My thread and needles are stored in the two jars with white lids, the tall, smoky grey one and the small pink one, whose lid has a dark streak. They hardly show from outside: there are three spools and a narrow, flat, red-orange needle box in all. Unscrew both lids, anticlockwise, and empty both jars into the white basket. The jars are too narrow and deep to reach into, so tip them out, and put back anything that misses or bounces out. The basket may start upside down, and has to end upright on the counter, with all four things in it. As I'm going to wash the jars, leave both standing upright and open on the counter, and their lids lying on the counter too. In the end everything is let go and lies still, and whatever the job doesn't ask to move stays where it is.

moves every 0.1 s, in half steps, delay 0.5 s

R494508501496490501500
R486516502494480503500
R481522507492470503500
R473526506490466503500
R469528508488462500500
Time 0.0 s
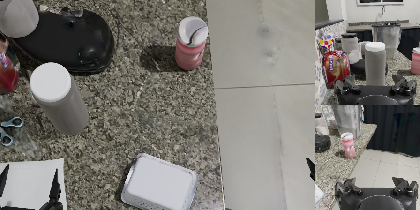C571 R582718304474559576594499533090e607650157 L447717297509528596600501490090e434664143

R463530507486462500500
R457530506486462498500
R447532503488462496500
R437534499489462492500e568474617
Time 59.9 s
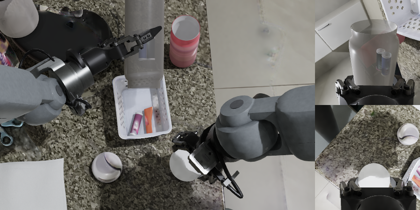C571 R519760305477597501432483572076e610630296 L502731374578520560452580536084e422634303

R500510500 L499490490515508494490
R500506498 L496494497508504497490
R500504498 L496496499508502499490e485516490
R500504500 L497492495510504497490e483518490
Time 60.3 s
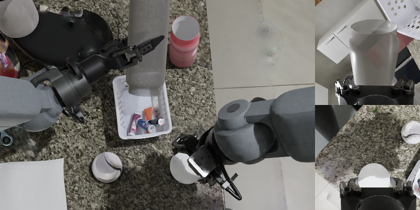C571 R520764304477597501432483571076e608631297 L504727369584503554462575555084e422642302

R500506500 L494494497509502495490
R500506500 L497492495511504495490
R500504498 L499492494510504497490
L496496497506502499490
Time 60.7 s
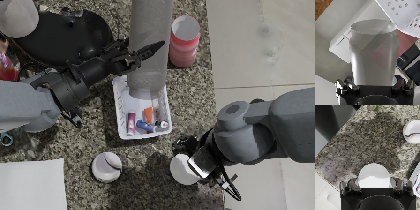C571 R520765304477597500432484571076e608632298 L505726367587495549468571563084e421647301

Re491496505 Le489510492
Re491496505 Le489508492
L493500505
L495502503
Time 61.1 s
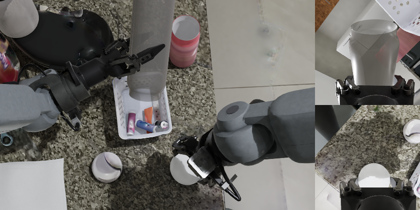C571 R520766304477597500432484571076e607632298 L505724365588490545472567569084e420651299

L495502503
hold
hold
hold
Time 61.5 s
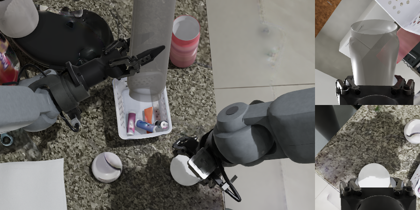C571 R520766304477597500432484571076e607632298 L506724364589488544474566570084e418652299

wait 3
R500500502500500498515 L497494508492494501490
R500500500500500498515 L494488515481490503490
R500500500500498500513 L490478513474486500490
R500500500500500500505 L485474508470482496490
R504474503 L485480494467482489490
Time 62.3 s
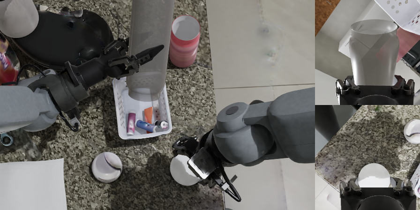C571 R520766304477597500432484571076e607631298 L505724365589488545473566570084e418651299

R502446500 L486482488468484485490
R501426508 L490486486472486484490
R504422515 L492486487478488483490
R508426517 L492488487482490483490
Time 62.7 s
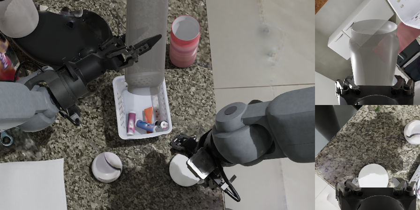C571 R519766304477597500431484571088e607631299 L503722368584496554467575557084e415644299

R513430522 L490490486482490483490
R520432527 L490494484482488483490
R522434529 L492494483482490483490
R511458520 L491494479481488479490e487500492
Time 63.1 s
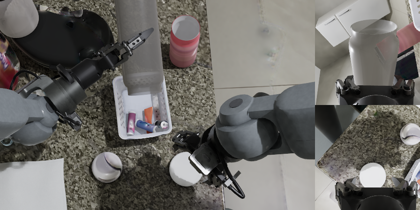C571 R521756304478598500432485571089e610625296 L499719367577501564469588536084e409638297

R501484510 L485492478477484475490e485502490
L486496470476486472490
R498498498 L484496469476486472490
R498498498 L486496472478484473490
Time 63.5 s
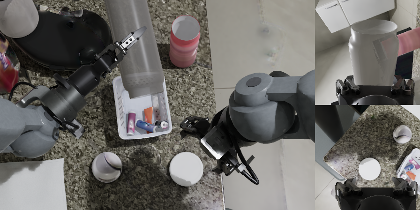C571 R525743308478598500431485571089e615617291 L496717365571501570477595522084e404639294

L488494472478484471490e487506490
L488496472478486471490e493502493
L486498472478486473490
L481500475478484473490
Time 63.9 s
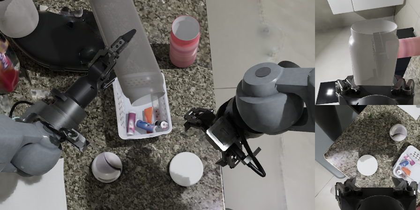C571 R526740310478598501432484571089e617615289 L492717361563501577493600505084e400640291

L484500473478484471490
L485502476478484471490e491502493
L485504476476484470490e495496495
L487504476478486473490
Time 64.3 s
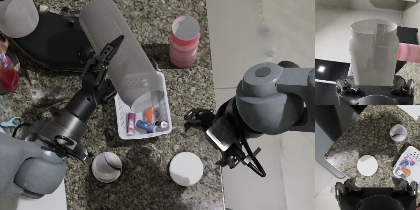C571 R525740310478597501432484571089e617615289 L488716356554502584514598489084e396642288

L483502477478486473490
L481506479478486473490
L483508479478484473490e495494495
L483510479478484473490e500492502
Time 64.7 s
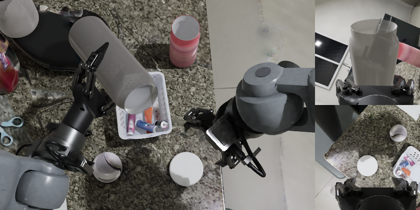C571 R525740310478597501432484571089e617615289 L484717352544507590536590476084e392644284

L489510480478486473490
L482512483478484473490
L482512483478484471490
L482514483478484471490e496484499
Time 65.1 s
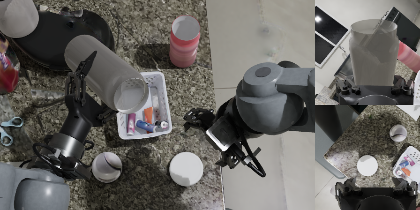C571 R525740310478597501432484571089e617615289 L479719348535514593556576467084e389644280

L482514485478484473490e501476506
L486514486479486475490
L484518484480486473490
L482522485478486473490e493482495
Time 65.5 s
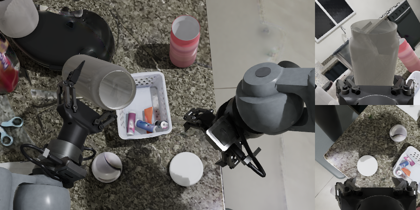C571 R525740310478597501432484571089e617615289 L475722345528523593573557464084e387643279

L482524485478486473490e498476502
L486524488483488477490
L484528488483488479490
L483534490484488484490e500494502
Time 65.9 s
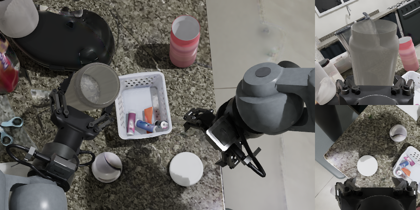C571 R525740310478597501432484571089e617615289 L471726342522533592587535466084e386641278

L487532494488490484490e507494509
L495536493491496491490
L493536495493496495490
L499530496
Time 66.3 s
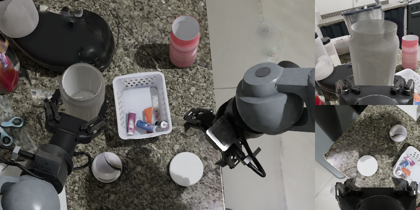C571 R525740310478597501432484571089e617615289 L467732339520543588595513472084e384639276

L502520500
L504510501
L502504500e509498509
L502504498500502498514e507496509
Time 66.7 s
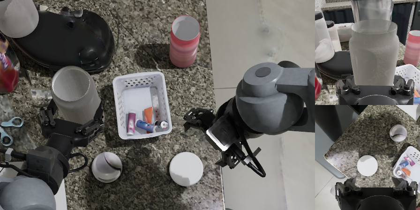C571 R525740310478597501432484571089e617615289 L464738338519548585597502477084e384639276

L503504496500502500507
L501504496500500502505
hold
L504500499
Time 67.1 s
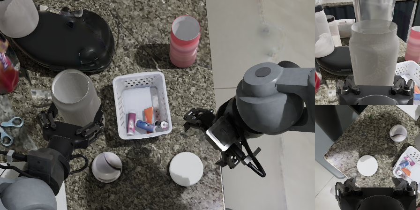C571 R525740310478597501432484571089e617615289 L464742338519549585598500478084e385641277

hold
hold
L497488479
L491478460
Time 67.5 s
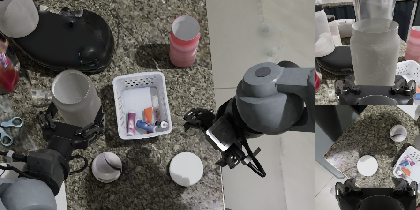C571 R525740310478597501432484571089e617615289 L464742337519549585598501478088e386640278

L484472443
L484470443
L487474452
L494486473
L493488479
L491486479
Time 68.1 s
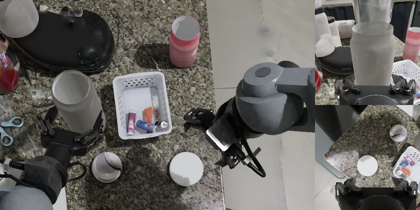C571 R525740310478597501432484571089e617615289 L464739332519548585597501477088e384639276

L489488476
L493490481
L492492485
L494494487
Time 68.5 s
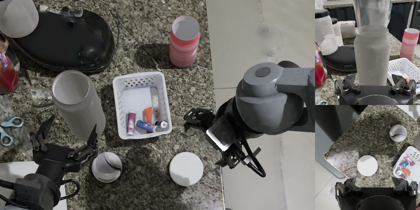C571 R525740310478597501432484571089e617615289 L462735324520549585597500477088e380637271

L493494489
L493494489
L493494489
L493494491
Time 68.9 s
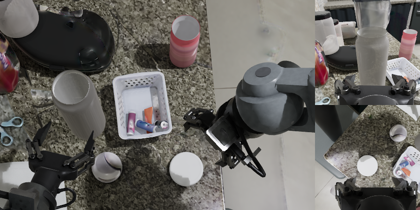C571 R525740310478597501432484571089e617615289 L461732320520549585597500477088e378636268

L495496495
L496500499
L496500501
L496500501
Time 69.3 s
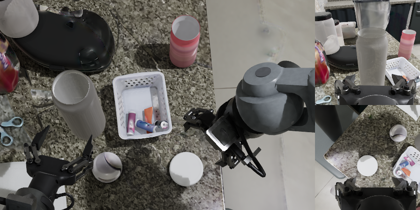C571 R525740310478597501432484571089e617615289 L461731318520549585597500477088e377636267

hold
hold
hold
hold
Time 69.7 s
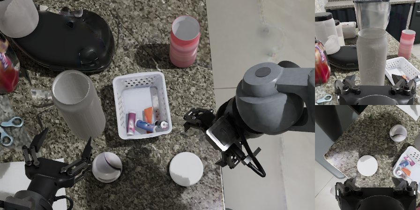C571 R525740310478597501432484571089e617615289 L460731317520549585597500478088e376635266

hold
hold
hold
hold
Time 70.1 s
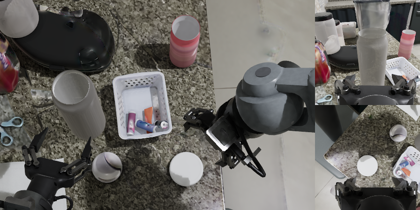C571 R525740310478597501432484571089e617615289 L460731317519549585597500478088e376635266

hold
hold
hold
hold
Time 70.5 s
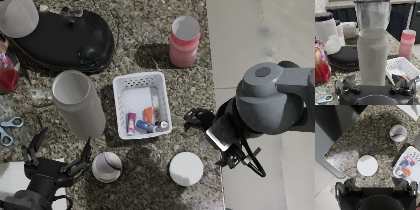C571 R525740310478597501432484571089e617615289 L460731317519549585597500478088e376635266

done
